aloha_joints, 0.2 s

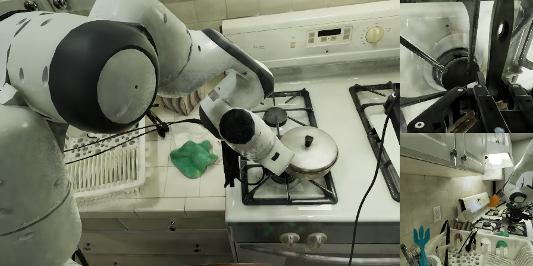R joints -21 25 -11 -127 118 180 -55, 416 -367 53, 36 -29 -89, 93 3 37, 22. Camera -49 -270 772, 62 13 -78, 2 -99 -15
[-0.364, 0.428, -0.200, -2.225, 2.054, 3.141, -0.959, 0.24]

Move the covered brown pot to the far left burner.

[-0.365, 0.446, -0.203, -2.209, 2.058, 3.136, -0.964, 0.24]
